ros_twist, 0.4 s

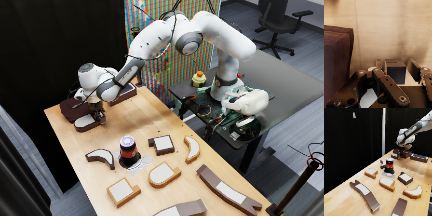R 700 -181 14, -1 0 -100, -7 100 0, 51. Camera 882 754 940, -38 -63 -68, -85 52 0

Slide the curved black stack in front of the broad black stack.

twist: {linear: {x: -0.001, y: 0.001, z: 0.004}, angular: {x: 0.00, y: 0.00, z: 0.00}}
gripper: {position: 0.050}
